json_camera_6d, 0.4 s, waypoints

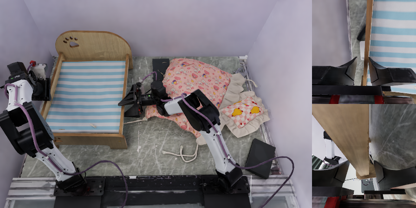R -154 22 1004, -99 11 3, 9 60 80, 82. L -512 -30 995, -9 -1 100, 100 1 9, 38. Camera 969, 3 -52 -86
{"right": {"position": [-0.154, 0.022, 1.004], "rotation": [-0.074, -0.794, 0.603, 0.092, 0.597, 0.797], "gripper": 0.082}, "left": {"position": [-0.512, -0.030, 0.995], "rotation": [0.010, -1.000, -0.006, 0.996, 0.010, 0.088], "gripper": 0.038}}

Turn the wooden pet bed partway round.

{"right": {"position": [-0.140, 0.020, 0.999], "rotation": [-0.097, -0.838, 0.537, 0.105, 0.528, 0.843], "gripper": 0.082}, "left": {"position": [-0.502, -0.052, 0.978], "rotation": [0.019, -0.998, -0.060, 0.999, 0.016, 0.051], "gripper": 0.039}}
